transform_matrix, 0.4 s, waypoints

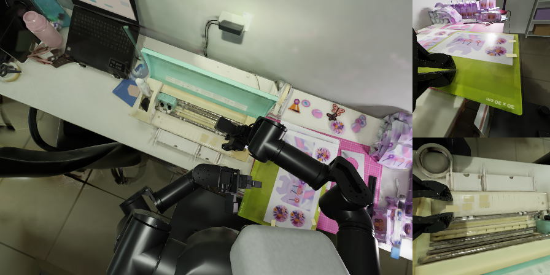R 403 141 64, 0 34 -94, 100 -5 -1, 26. L 281 -77 17, 17 -69 -70, -16 68 -71, 0. Camera 167 146 1051, 22 8 -97, 36 -93 0
right matrix: 0.051 0.999 0.004 0.403 0.940 -0.049 0.338 0.141 0.338 -0.013 -0.941 0.064; gripper: 0.026
left matrix: -0.972 -0.161 0.172 0.281 -0.235 0.681 -0.693 -0.077 -0.006 -0.714 -0.700 0.017; gripper: 0.000

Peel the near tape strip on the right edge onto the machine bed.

right matrix: 0.158 0.987 0.044 0.396 0.940 -0.164 0.301 0.082 0.304 -0.006 -0.953 0.132
